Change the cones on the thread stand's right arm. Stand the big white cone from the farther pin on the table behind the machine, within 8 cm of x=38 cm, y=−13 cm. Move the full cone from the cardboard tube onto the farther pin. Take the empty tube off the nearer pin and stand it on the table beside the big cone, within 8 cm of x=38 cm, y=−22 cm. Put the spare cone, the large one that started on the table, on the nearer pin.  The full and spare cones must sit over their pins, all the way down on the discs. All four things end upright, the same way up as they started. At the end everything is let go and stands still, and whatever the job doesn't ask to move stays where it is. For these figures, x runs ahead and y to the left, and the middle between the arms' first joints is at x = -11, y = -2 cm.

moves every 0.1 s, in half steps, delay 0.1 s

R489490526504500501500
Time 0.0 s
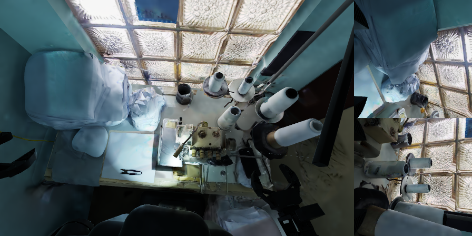C572 R577665264480529594598499521094e564637126 L389634278539559571588498453095e368638174

R479482555509500503500
R476478551509498503500e573510525
R476478551509500503500e579504530
R476486556507500502500
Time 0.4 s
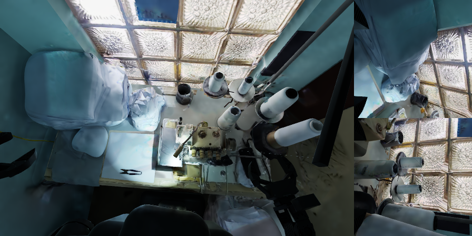C572 R575662272480524595598499521094e572640129 L389634278539559571588498453095e368638174

R472478565509498503500
R483482545507498502500
R485482545507498502500
R484480557507500502500
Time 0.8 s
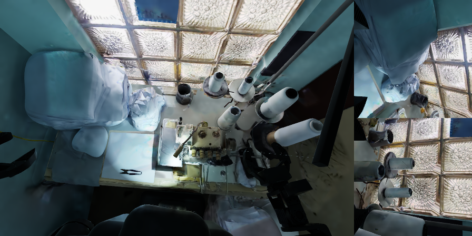C572 R571658284480519596598500521094e587647139 L389634278539559571588498453095e368638174

R479472567509498501500e575526579
R485480547507498502500e555508556
R491482545
R495476556501496502500
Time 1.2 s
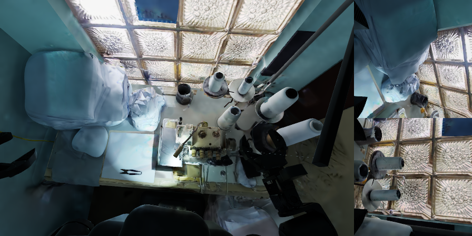C572 R568654294479514597598500521094e599651152 L389634278539559571588498453095e368638174

R492466568502494499500
R498476547
R504470545492496496500
R511462555484492495500
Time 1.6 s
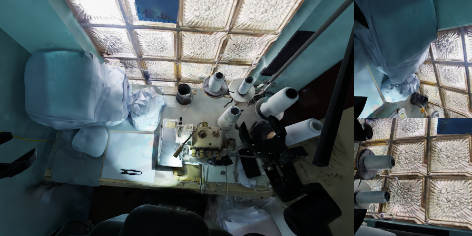C572 R566650305476516596597501524094e609650167 L389634278539559571588498453095e368638174

R524440557480490490500
R534442548472490490500
R543442537472488486500
R547448529472486486500
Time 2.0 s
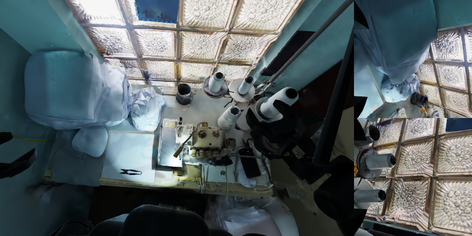C572 R570642314470535588595501532094e620635185 L389634278539559571588498453095e368638174

R555462523471486488500
R561472521473484487500
R566486517477482488500
R564494516480482490500
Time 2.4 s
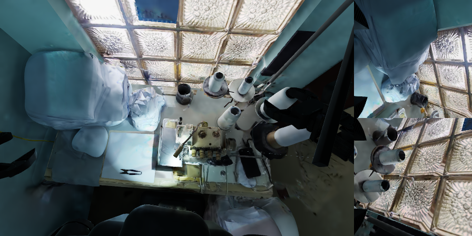C572 R579636318464554576590500543094e624620197 L389634278539559571588498453095e368638174

R541498510487492493500
R532502509492494494500
R535510506490488495500
R536510508490490495500
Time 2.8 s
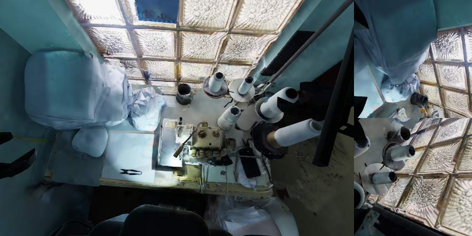C572 R588635320460563567586499552094e623612203 L389634278539559571588498453095e368638174

R525508505492494496500
R518506503494494495500
R518506503495494497500
R516506503495496497500
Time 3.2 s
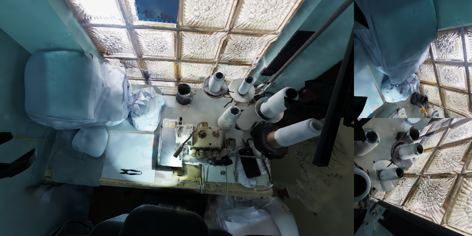C572 R594637321458569560582499558094e622609206 L389634278539559571588498453095e368638174

R516506503495496497500
R511506503
R511506503497498499500
R511506501497496497500
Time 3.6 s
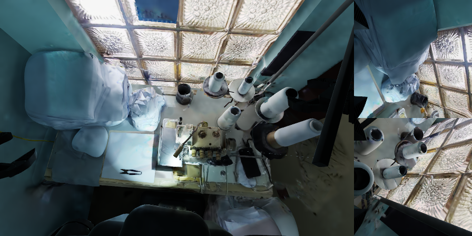C572 R596637321458570557580500560094e622608207 L389634278539559571588498453095e368638174

R511504501
R507504502
R503504501
hold
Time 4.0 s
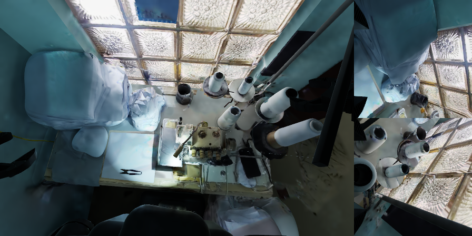C572 R598638321458572556579499561094e622607208 L389634278539559571588498453095e368638174

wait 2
R499524503
R497546505
R495562504
R493564504
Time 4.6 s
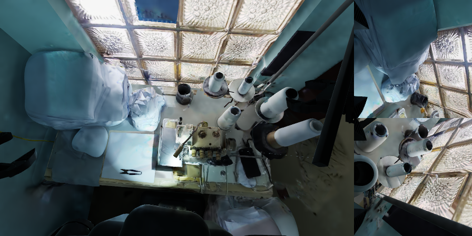C572 R598643322458572556579499561094e622609208 L389634278539559571588498453095e368638174

R492552502
R496540501
R498518501498498501460
R499508498498500501460
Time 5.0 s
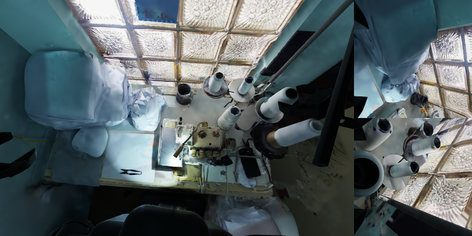C572 R597652323458572555579499561092e622611207 L389634278539559571588498453095e368638174

R500500500500500500460
R500500500500500500460
R500500500500500500460
R498500501500500500460
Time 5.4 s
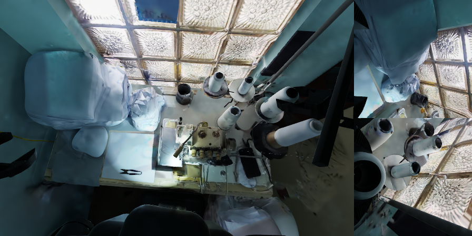C572 R597653323458572555579500561065e622611207 L389634278539559571588498453095e368638174

R498500501500500500460
R500482500
R500466500
R499426503
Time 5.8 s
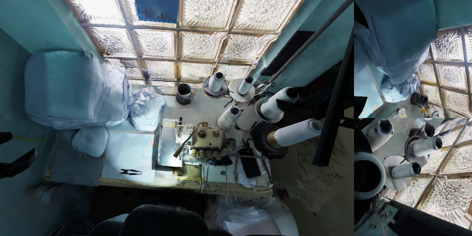C572 R597652323458573554579500561065e622610208 L389634278539559571588498453095e368638174

R499396504
R500384506
R504390505
R503434503
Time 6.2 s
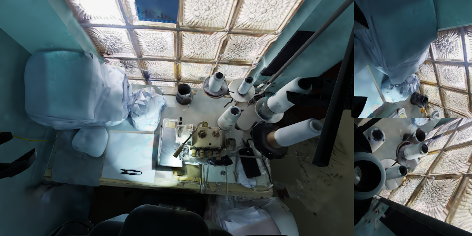C572 R596634322457573554579501562065e621604210 L389634278539559571588498453095e368638174

R501472504
hold
R503496501
R503496501
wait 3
R471488503503496501490
R443478505503492503490
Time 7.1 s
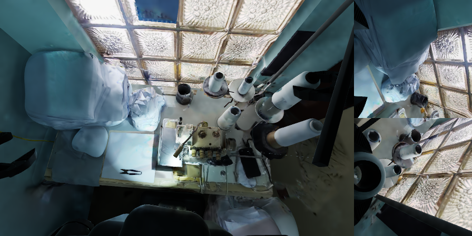C572 R596628323457572555579500561065e620601212 L389634278539559571588498453095e368638174

R449482504503492501490
R451500505503494501490
R439512506503492503490
R425512507506488505490
